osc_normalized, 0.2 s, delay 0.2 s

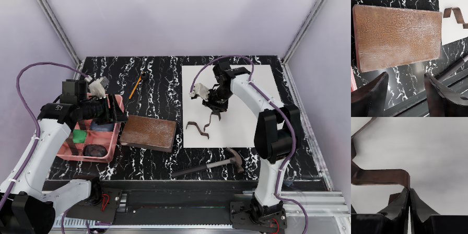R 385 -137 87, 6 32 -95, 100 -8 4, 2. L 253 226 191, 55 -44 -71, -7 -87 49, 47. Camera -107 -28 852, 50 7 -86, 11 -99 -1

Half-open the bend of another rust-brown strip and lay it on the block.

[-0.066, 0.153, 0.073, 0.230, 0.030, -0.275, 1.00, 0.035, -0.265, -0.018, -0.170, 0.030, -0.143, -0.06]
